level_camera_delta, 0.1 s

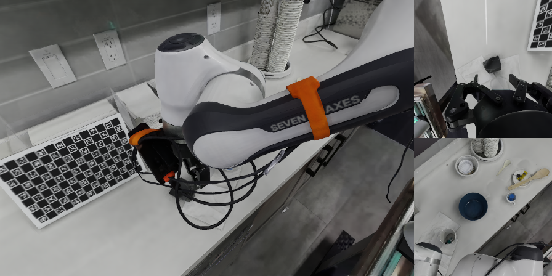R -49 470 293, -3 100 -3, -60 0 80, 87. Camera 567, 0 74 67, 100 0 0

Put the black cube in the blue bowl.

R483511497503505497501
